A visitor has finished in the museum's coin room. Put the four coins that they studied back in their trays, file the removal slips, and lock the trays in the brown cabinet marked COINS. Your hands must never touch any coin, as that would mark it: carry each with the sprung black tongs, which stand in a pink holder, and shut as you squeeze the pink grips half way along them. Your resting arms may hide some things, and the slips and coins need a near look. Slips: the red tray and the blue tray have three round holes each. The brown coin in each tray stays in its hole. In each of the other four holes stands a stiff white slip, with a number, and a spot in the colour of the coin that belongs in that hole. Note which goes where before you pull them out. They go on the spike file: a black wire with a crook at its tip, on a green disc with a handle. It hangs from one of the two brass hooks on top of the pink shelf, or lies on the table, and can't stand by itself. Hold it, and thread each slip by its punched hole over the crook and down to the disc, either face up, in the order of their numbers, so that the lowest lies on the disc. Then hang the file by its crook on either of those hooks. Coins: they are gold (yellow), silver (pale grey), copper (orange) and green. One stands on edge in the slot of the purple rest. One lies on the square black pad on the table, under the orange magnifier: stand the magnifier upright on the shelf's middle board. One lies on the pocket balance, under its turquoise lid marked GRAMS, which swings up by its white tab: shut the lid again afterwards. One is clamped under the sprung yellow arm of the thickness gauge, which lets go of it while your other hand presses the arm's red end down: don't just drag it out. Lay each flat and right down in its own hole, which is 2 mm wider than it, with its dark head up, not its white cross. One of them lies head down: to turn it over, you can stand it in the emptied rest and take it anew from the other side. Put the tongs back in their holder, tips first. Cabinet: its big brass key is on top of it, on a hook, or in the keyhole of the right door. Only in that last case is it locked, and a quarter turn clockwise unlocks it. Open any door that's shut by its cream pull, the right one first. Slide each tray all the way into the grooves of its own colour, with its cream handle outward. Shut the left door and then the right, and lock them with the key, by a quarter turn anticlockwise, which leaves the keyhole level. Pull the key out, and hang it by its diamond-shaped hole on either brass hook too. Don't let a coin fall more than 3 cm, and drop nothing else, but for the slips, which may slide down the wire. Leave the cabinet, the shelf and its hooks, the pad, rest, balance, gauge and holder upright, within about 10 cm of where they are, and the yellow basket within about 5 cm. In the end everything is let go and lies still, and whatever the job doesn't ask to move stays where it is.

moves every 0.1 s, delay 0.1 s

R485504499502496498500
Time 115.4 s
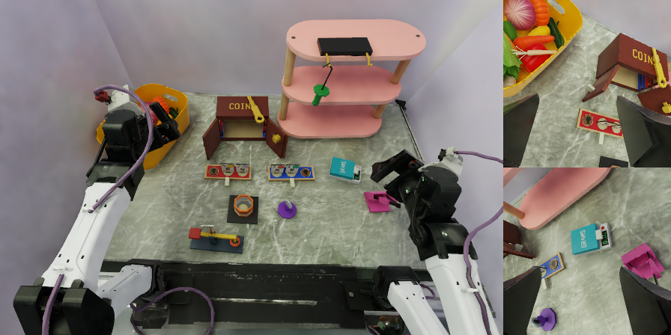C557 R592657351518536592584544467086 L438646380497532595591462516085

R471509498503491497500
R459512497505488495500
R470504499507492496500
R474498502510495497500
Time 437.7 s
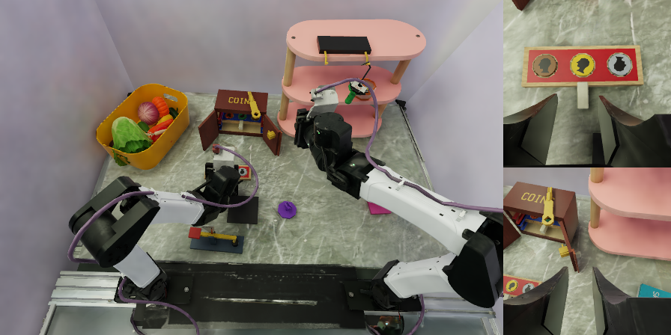C557 R538644381482522596598499519026 L479701374503546589600500497044

R529511475497491498500 L503505504504498498500
R528522474496490497500 L502499501503498498500
R532533472495489496500 L500499500502498499500
R525526477496491497500 L499501498
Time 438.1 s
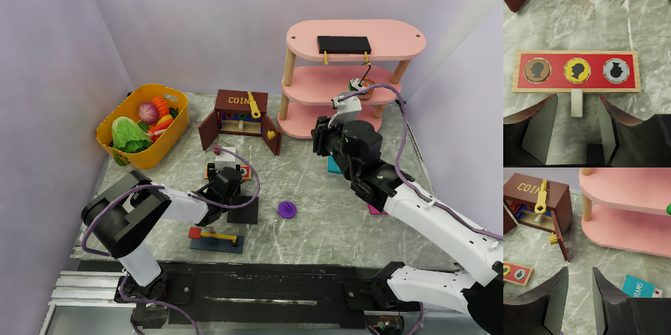C557 R548645374478522595597498523026 L480702375503544590600498498044

R517523480497491498500 L499502498
R509525483497491499500 L499502498
R510532485496492498500 L498502498
R510528487497494499500 L498503498
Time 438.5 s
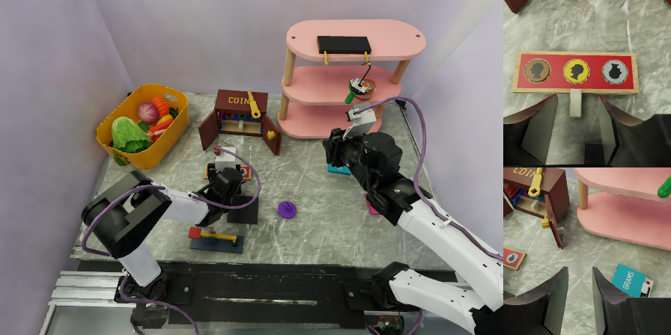C557 R554649370473524593596497528026 L480702375502543590600498499044

R507520489498494500500 L498503498
R506515490500495501500 L499502499
R505513491500495501500
R504513492500496501500
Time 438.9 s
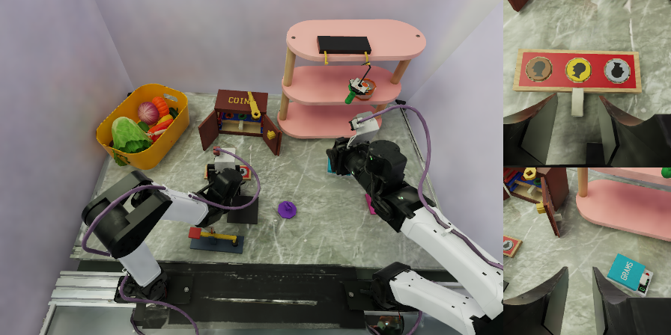C557 R556653368471526592595497531026 L480702375501544590600498499044

R504512493500496501500
R504512493500496501500
R504511494500496501500
R502508494501497501500
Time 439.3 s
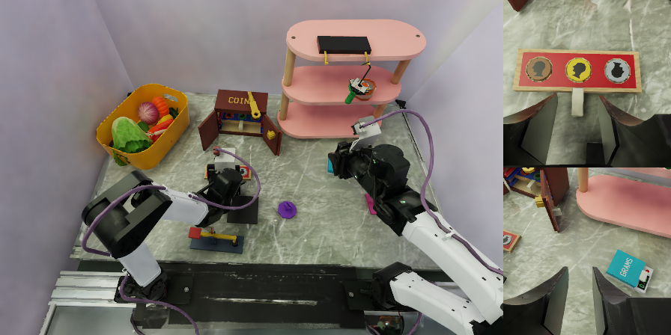C557 R558655367470527591595497532026 L480702375501544590600498499044

R500506495501497501500
R499506496
R499506496
R499506496
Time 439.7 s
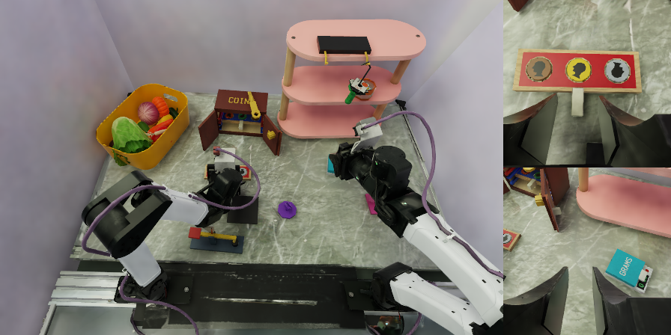C557 R558656366468526591594497533026 L480702375501544590600498499044

R499505497
R500502498
hold
hold
